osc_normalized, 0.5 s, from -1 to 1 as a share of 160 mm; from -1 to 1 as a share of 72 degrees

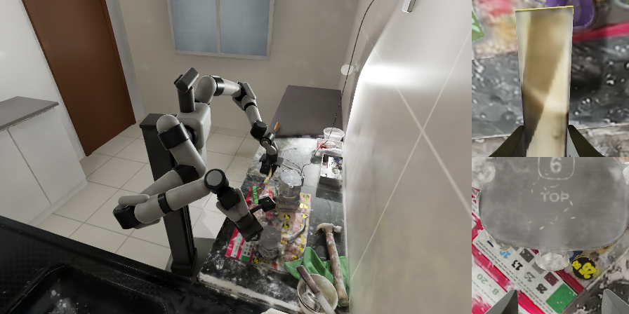R 315 -342 119, 34 23 -91, 55 -84 -1, 43. L 382 80 46, 0 0 -100, -94 33 0, 21. Base. Camera 308 -890 803, -8 82 -56, 100 10 0

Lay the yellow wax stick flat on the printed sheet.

[0.000, 0.000, 0.000, 0.000, 0.000, 0.000, 0.01, -0.275, -0.694, -0.003, -0.011, -0.002, -0.062, 0.63, 0.000, 0.000, 0.000]
